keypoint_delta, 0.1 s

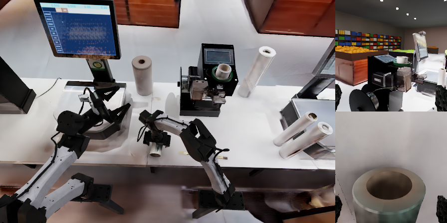R -30 959 416, 0 100 -7, 99 -1 -11, 93. L -153 547 423, 80 -30 52, 54 -1 -84, 94. Camera 1000, 2 83 55, 100 -3 0

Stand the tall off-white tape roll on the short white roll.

R499511496496500499505499501 L500500500502500496497500504
